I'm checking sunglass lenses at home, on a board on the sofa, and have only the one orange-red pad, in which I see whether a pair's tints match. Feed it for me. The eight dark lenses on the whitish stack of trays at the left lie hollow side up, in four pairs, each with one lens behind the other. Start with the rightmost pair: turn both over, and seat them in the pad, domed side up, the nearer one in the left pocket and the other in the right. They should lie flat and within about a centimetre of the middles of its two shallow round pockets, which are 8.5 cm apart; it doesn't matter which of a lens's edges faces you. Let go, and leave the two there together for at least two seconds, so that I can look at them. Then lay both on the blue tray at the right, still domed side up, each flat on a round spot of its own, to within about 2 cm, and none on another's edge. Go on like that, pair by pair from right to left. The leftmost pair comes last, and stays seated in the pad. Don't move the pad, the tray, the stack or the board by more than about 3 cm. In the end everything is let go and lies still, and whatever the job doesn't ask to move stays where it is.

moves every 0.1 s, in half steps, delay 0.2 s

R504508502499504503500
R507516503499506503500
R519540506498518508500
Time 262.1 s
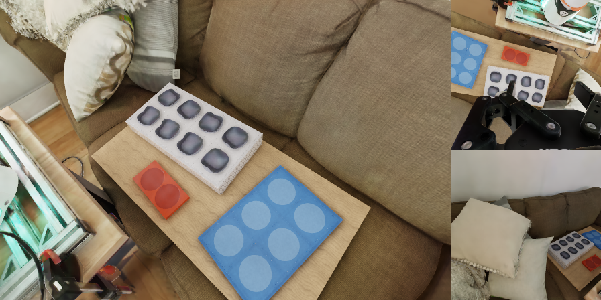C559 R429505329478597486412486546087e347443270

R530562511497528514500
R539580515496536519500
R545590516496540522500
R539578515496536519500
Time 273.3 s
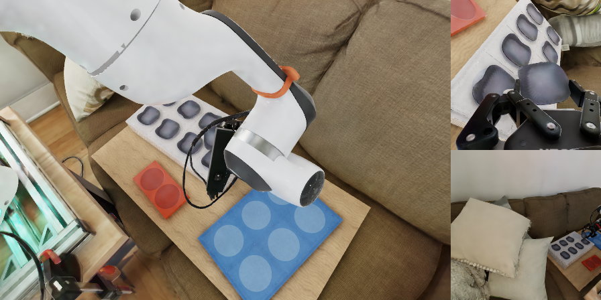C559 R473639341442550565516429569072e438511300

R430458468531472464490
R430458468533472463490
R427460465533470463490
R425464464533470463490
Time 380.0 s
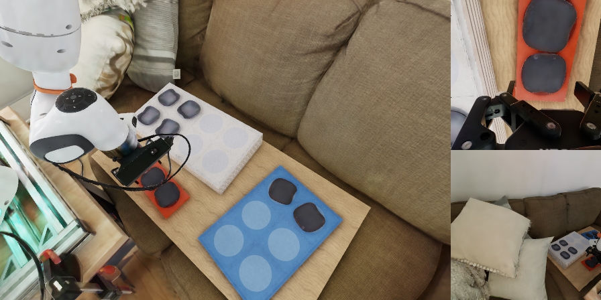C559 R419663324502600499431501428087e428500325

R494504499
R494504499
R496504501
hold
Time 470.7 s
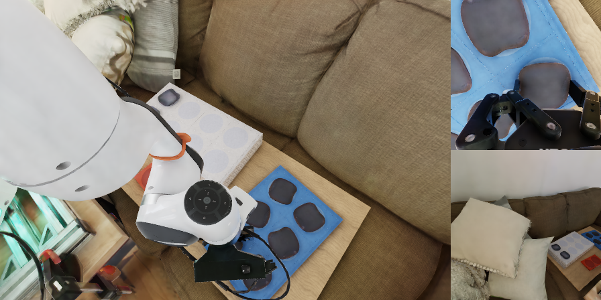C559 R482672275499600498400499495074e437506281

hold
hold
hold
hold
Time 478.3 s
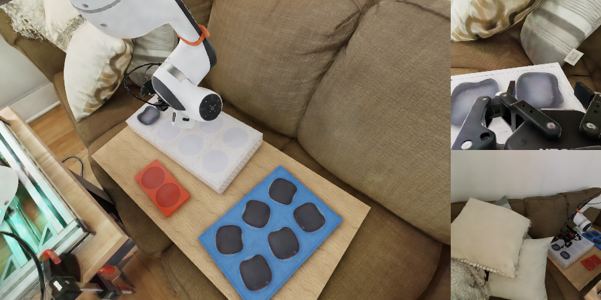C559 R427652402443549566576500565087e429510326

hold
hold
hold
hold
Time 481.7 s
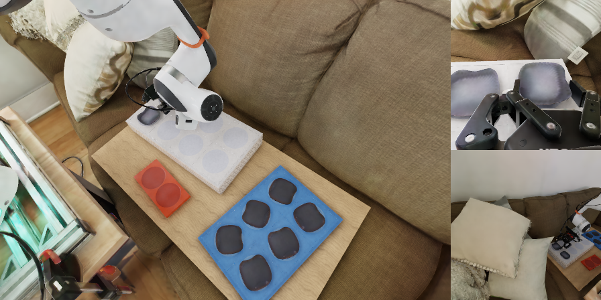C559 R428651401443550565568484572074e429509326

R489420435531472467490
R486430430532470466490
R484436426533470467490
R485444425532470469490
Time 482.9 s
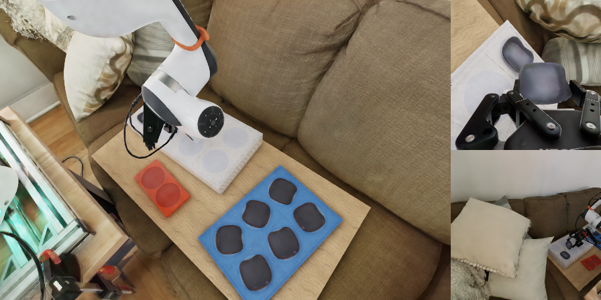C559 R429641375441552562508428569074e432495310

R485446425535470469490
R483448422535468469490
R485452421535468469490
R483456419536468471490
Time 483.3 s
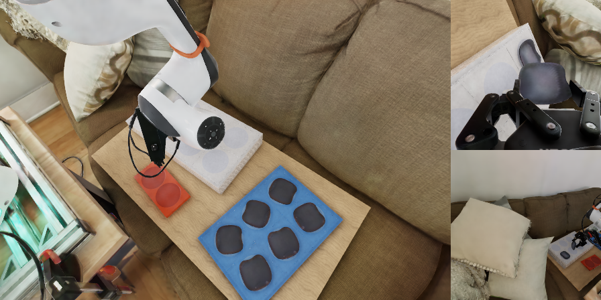C559 R430639365440552561484418555074e432493304

R484460416536470471490
R485462414537470470490
R485464414537470470490
R485462414537468470490e488464457
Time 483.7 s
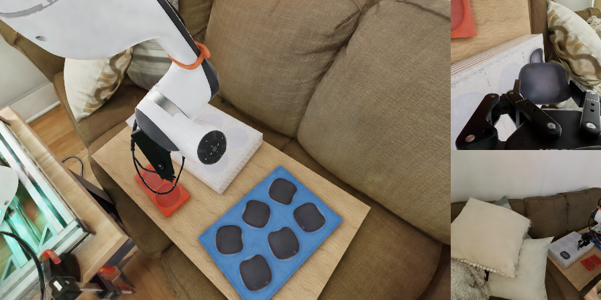C559 R430639354439553560462415537074e433492298

R486462415536468471490e487464460
R487462417535468469490
R486462420535468469490
R486462420537470470490
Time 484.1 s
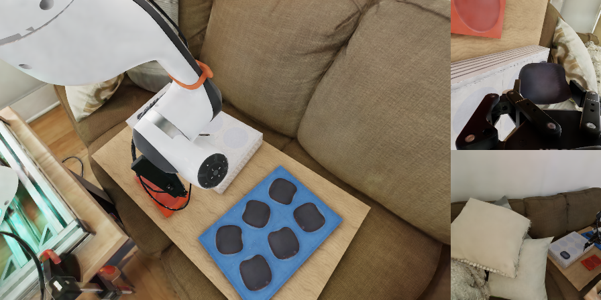C559 R430640343439553559446418518074e433491292

R485462421537470470490
R484466424537470470490
R483472429537470470490
R484478438537468470490
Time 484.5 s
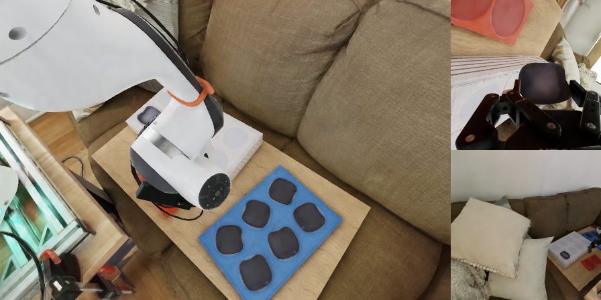C559 R431640331439554557430429492074e433491286

R484484445538468471490
R483490451538468471490
R486496454538470474490
R488504457540470473490
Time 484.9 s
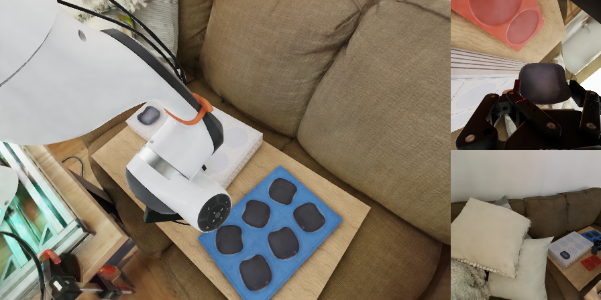C559 R430641322438556556422445469074e433492280

R492510460540470473490
R494518470540470470490
R496524481540470470490
R497530492538472471490
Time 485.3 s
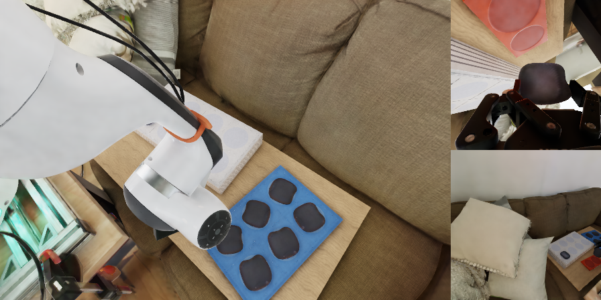C559 R430645316438556555422464449074e434495275

R499530498534476475490e498546433
R499528503530480480490e495544429
R501514504524488486490
R501510502521492488490
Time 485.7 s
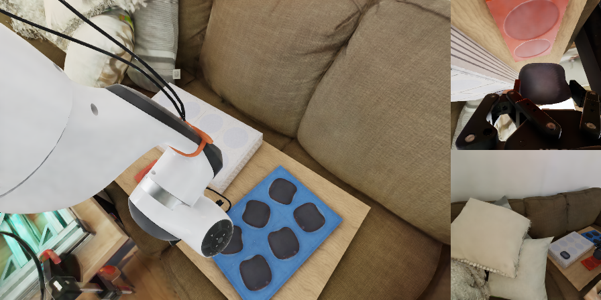C559 R429651315437556554427479435074e434500271

R502508499518492488490e486526437
R501506502518490488490e484526438
R501504504518490490490
R499504503516492491490
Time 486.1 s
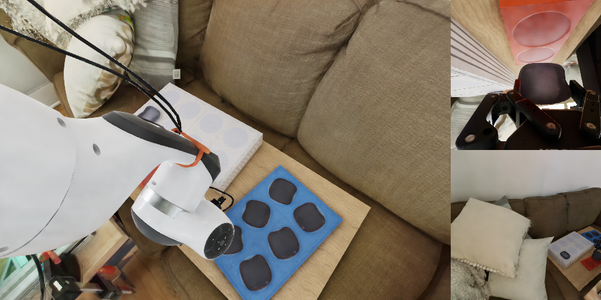C559 R430655315437556554430490429074e433506263

R498504501516492491490e480526443
R498500504513494494490e479524441
R499494506511498495490
R499490503507502500490
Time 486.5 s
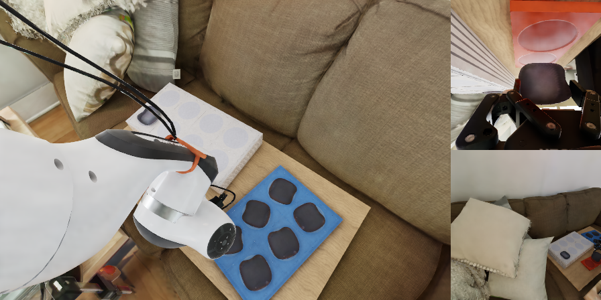C559 R430657315437556554433497425074e432509257

R497488499e486504469
R497486502e490498478
R495486503
R495486503
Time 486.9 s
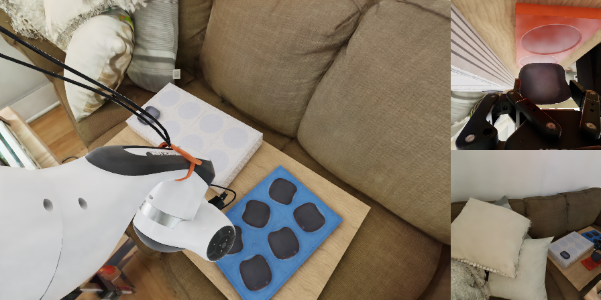C559 R430657315438555555433499426074e431511253

R493488500
R492490498
R489490498
R492492498
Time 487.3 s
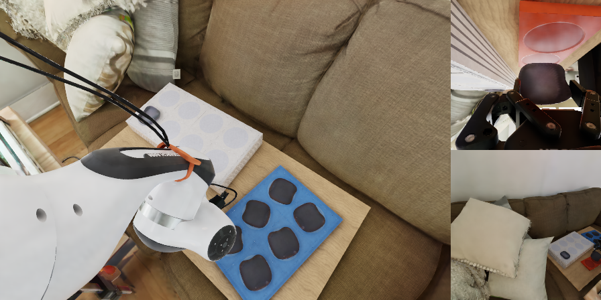C559 R431657315438554556433499426074e430512252

R494494499
R497496499
hold
hold
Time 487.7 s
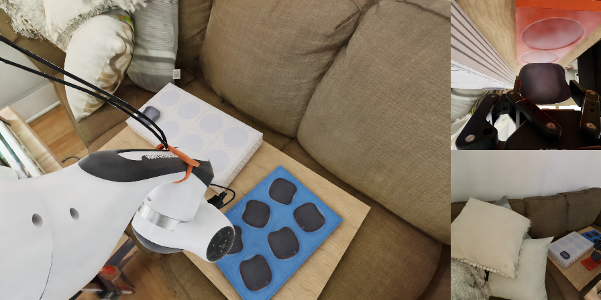C559 R430656315437554556433499426074e430511252

hold
R501498497
R501498497
R501498497
R501498497
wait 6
R499506498
R501512497
R501522497e490530475
R501532497e489542469
R504542502
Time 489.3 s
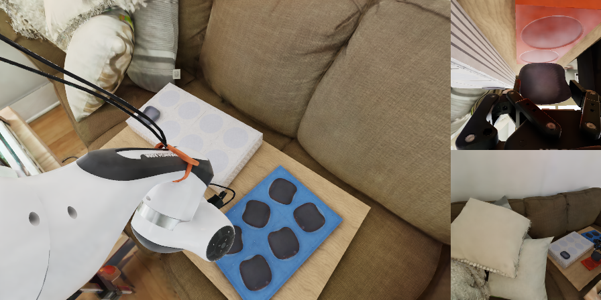C559 R429656314436555554434498425074e429512251

R510548508504506499490
R515554507503506498490
R519556506502506496490e486570469
R523556501500506493490e485564467
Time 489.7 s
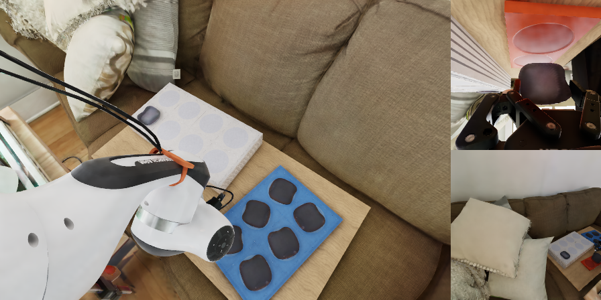C559 R428659313436555554435497424074e428515248

R528552498499506491490
R531550496498508489490
R533550495494508487490
R535556491490506482490e490536482
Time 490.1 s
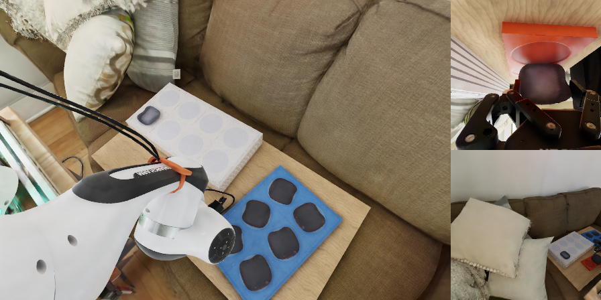C559 R429663311436556553435497424074e427518246

R538562488488506479490e491536484
R535562488489506481490
R530560491490508482490
R524558496491508484490
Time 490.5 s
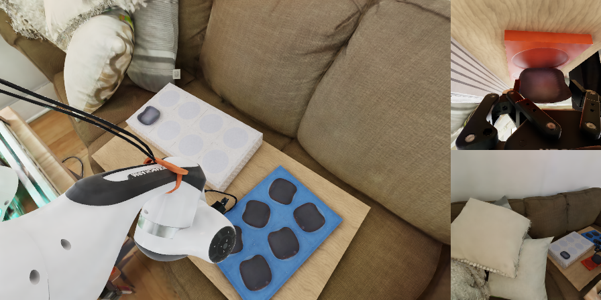C559 R431665309439561550435497424074e427518245

R522558497490506482490
R519556499491506484490
R517554500491506484490e497530495
R516552501491506484490e498528497
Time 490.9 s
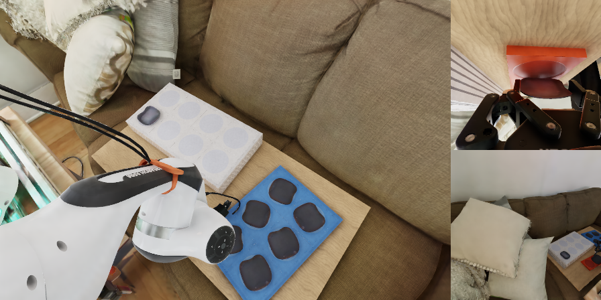C559 R433668307442566548434497425073e426519244

R512548504493506486490
R509542506496506491490
R507538507497506492490
R506536508500506493490
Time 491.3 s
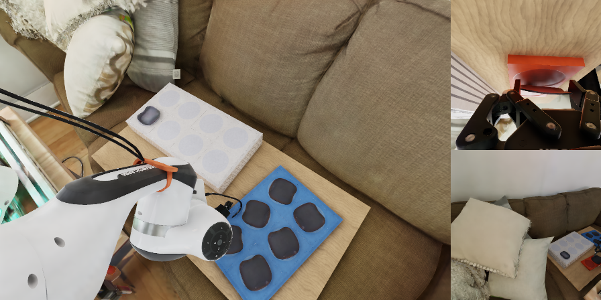C559 R434670307445570545434497424073e426519244

R506536508500506493490
R506536508500506493490
R506536508500506493490
R506536508500506493490
R505526507500506493490
R505516504500506493490
R503504505498506494490
R501494504498504494490
R501494509498504494490
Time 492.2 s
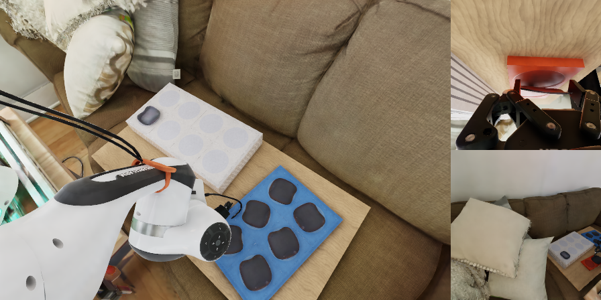C559 R434670306446570546434498425073e426518244

R502494513499504496490
R503498512
R505500511
R507502510
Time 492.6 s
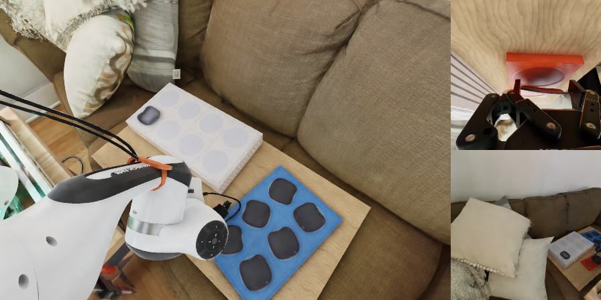C559 R434668307446571545434497425073e426517244

R507504507
R507504507
R507504507
R506502505
R503502505
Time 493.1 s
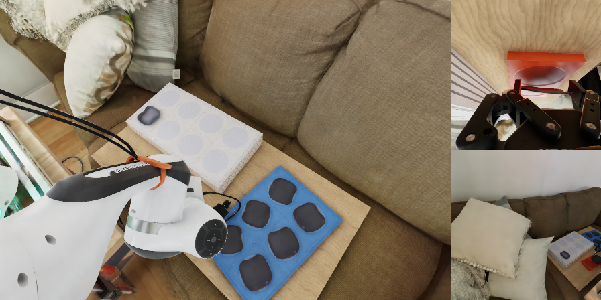C559 R434669307447571546433498426073e426517244

R502500503
hold
hold
hold
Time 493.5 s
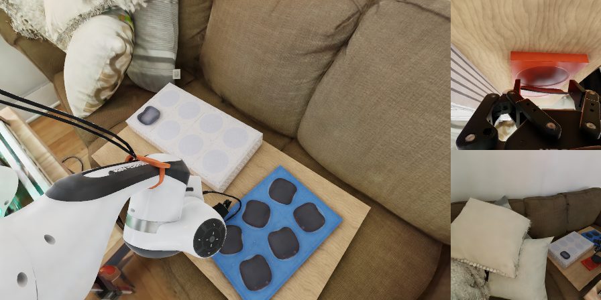C559 R435669308448572546432499426073e426517244

hold
hold
hold
R500502500500500500514
R501500497500500500514
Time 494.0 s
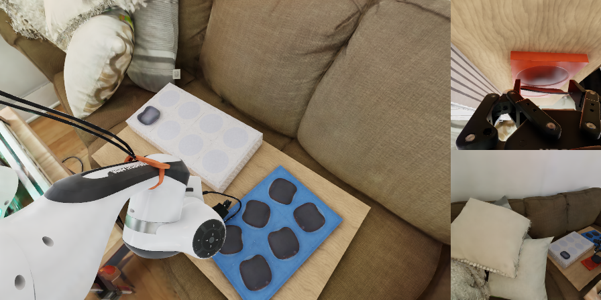C559 R435669308448572546432499427073e426517243

R501494497500500500514
R501486497500500500509
R501476497
R501468497498502504500
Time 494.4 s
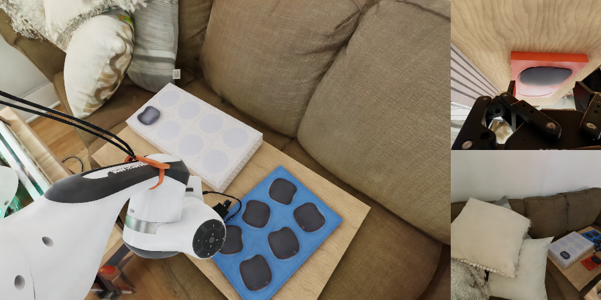C559 R435668308448572547432499427087e425516243

R498448494491510508500
R497430492487514513500
R495414493483522521500
R494402495479528526500
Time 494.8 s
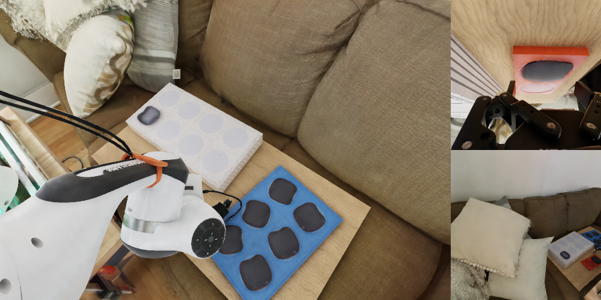C559 R435665309449572547429496429087e425513243

R491402497475532531500
R490406500472534534500
R486416507472534534500
R486428515472534534500
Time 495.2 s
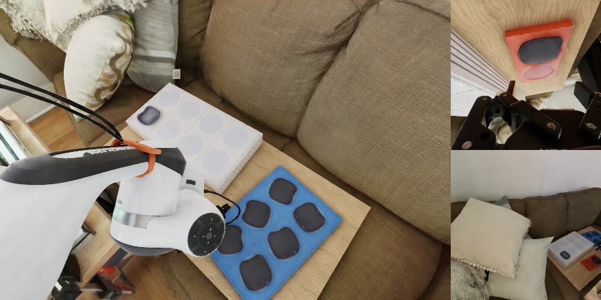C559 R435652309447570548420477445087e423502244

R483440524470534535500
R481448532470534535500
R482452537470534535500
R484452537470534535500
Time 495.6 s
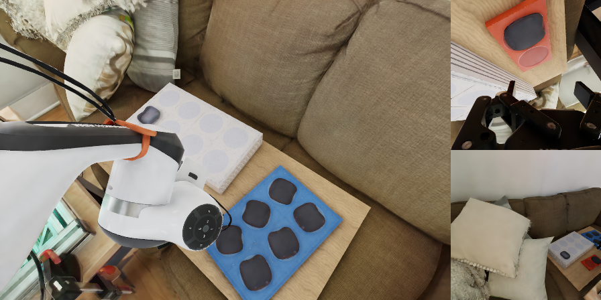C559 R433645312445569548416460463087e423496247

R485456539470534535500
R484458540470534535500
R483464546468534534500
R482468551468534534500
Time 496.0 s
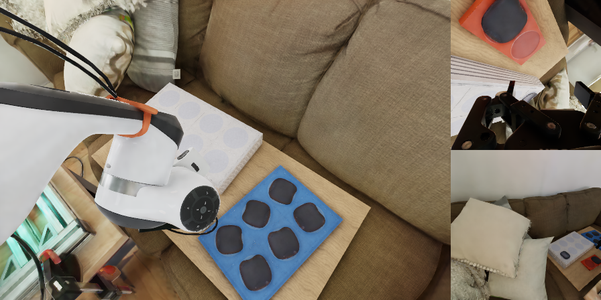C559 R431640319443566549420442485087e425492253

R480474555468532534500
R481480557467532533500
R483482557467532533500
R485486559467534533500
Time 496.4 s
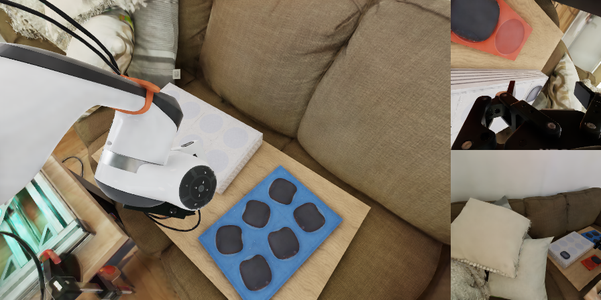C559 R426637329439563549432427510087e427489260

R486488558465534531500
R486488558465534531500
R487490555464534529500
R487490555464534529500
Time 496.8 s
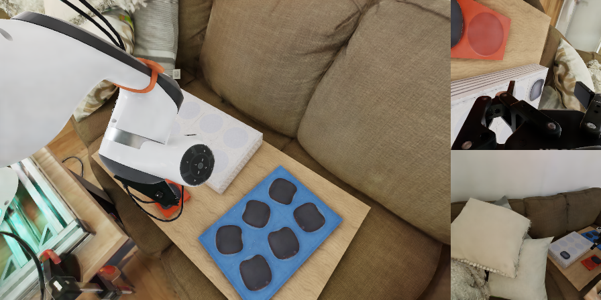C559 R423635339437560549449420532087e429489268

R487492555464534529500
R488494557464534529500
R490500556464532529500
R490504556463532530500
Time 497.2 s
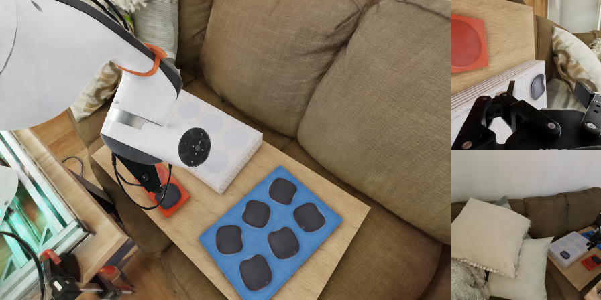C559 R420634347436558550467420550087e431489274

R491510554463532530500
R496514554463532530500
R500518556463532530500
R499522559464532532500
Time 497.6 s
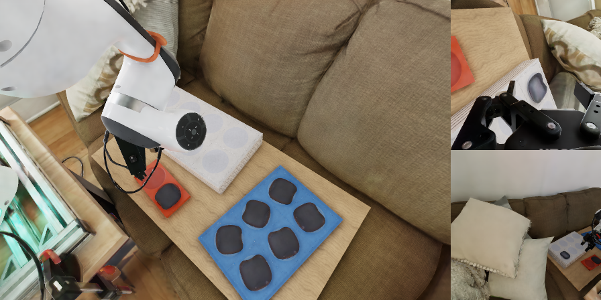C559 R416634355434556549488427567087e432489281

R500524563464534532500
R498526564465534534500e510526575
R496528566467534533500e509530574
R496528566467532533500
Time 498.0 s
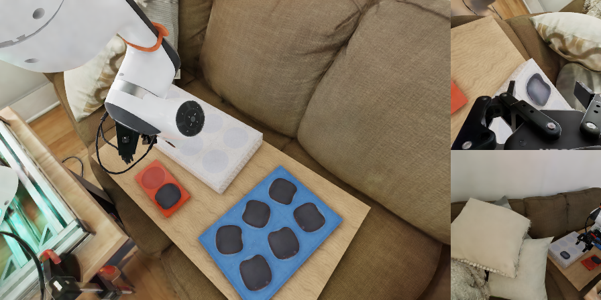C559 R413636364433555549513443581087e433491290

R496526566467532533500
R498526564466534535500
R499532559466534535500
R501536555468532534500
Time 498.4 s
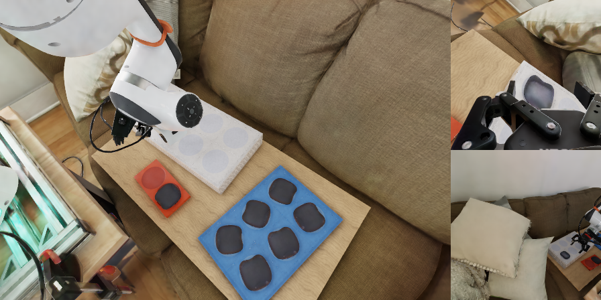C559 R411639373432554550533461586087e434494298

R502542549469530533500
R503544544471528532500
R506542537476524529500
R509540530481520522500
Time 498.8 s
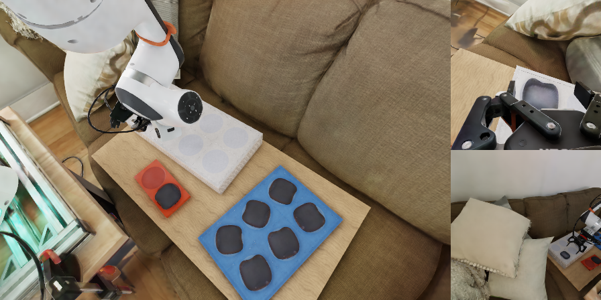C559 R409643377432553551547479586087e435498303

R510534525486516519500
R510530522488514518500
R509528520489512515500
R511528519490512514500
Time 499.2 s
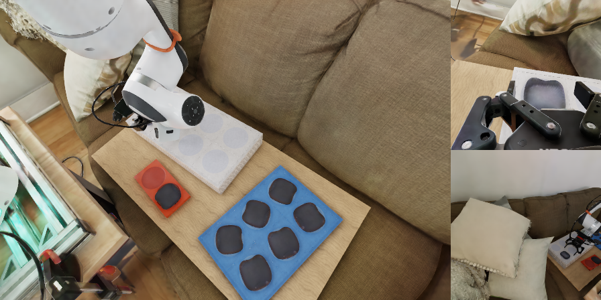C559 R409647380431551551555492583087e435503306

R511528519492510513500
R510522518495508511500
R510518515496506508500
R510514515497506507500
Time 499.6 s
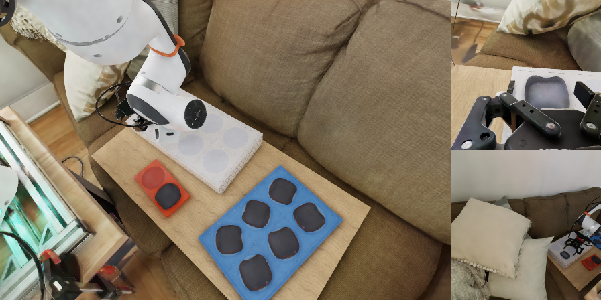C559 R409650380431551551558498581087e436506307

R510510515499506506500
R510508515499504506500
R509506513
R508508512
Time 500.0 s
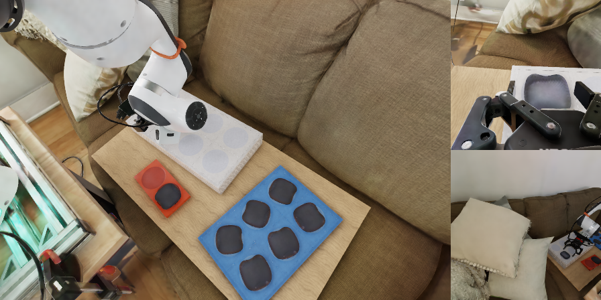C559 R409651381431550552560500580087e436507308

R506506508
R502504503
hold
hold
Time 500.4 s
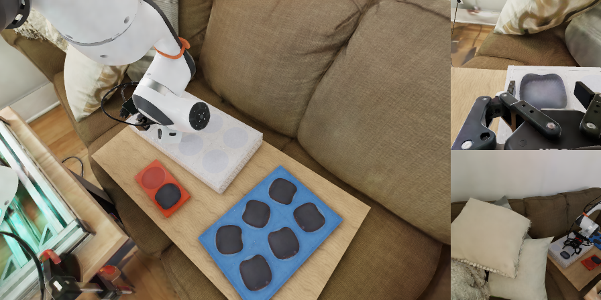C559 R410652382430549552560501580087e435508310

hold
hold
hold
hold
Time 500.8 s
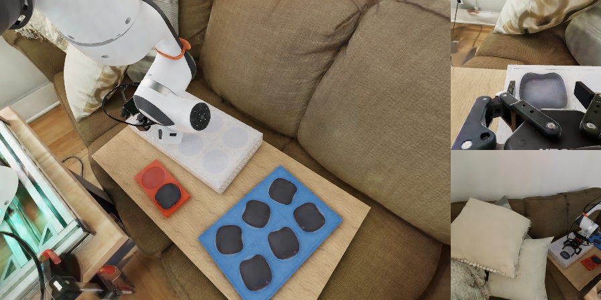C559 R410652382430549552560501580087e435509310

R497510502
R495522503
R495534503
R497544502
R498538501
R501530502
R501520502
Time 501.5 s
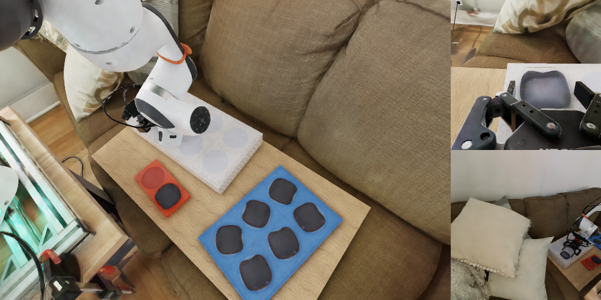C559 R409656382430548553561502579087e436512310

R503512501
R503508501501496494500
R502508499501496494500
R499508498
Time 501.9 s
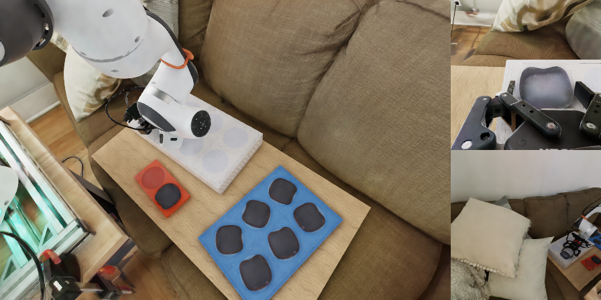C559 R410657383430548553561502579087e436513311

R499506498
R499506498
R498506497
R499502496500500500479
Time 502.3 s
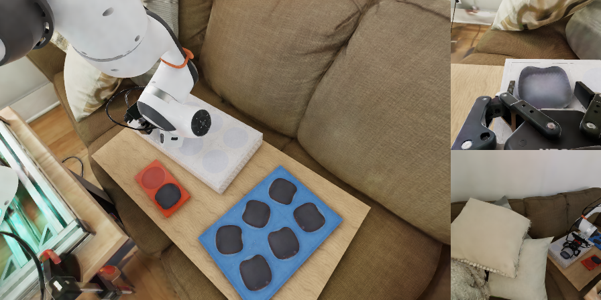C559 R410657383430549553561501580087e436513311

R499502496500500500479
R497500495498500501475
R489502491497500502484
R487494492497500502460
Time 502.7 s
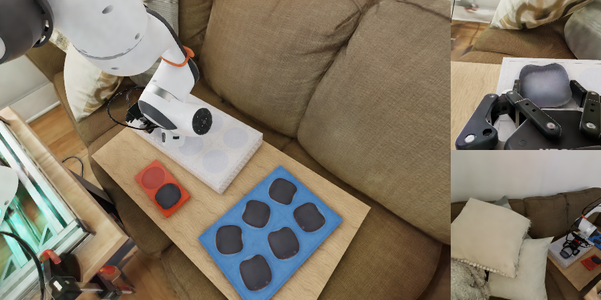C559 R411657383431549553560499580074e436513311

R487488492497500502460
R488470489502498499460
R489452488505496497490
R490434482514490488490
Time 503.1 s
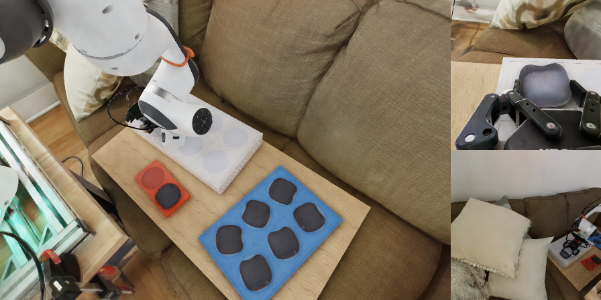C559 R411657383431549553560499580074e436512311

R494420477522484483490
R496412473530480477490
R496410466534478475490
R496418462537476472490
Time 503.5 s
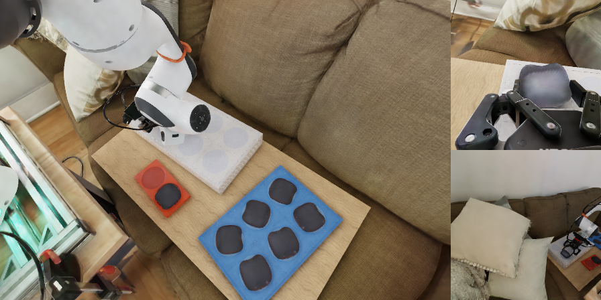C559 R411650382431549552552484584074e436507308

R495426457538476471490
R493438454537476470490
R492446452537474470490e493444447
R492454452537474470490
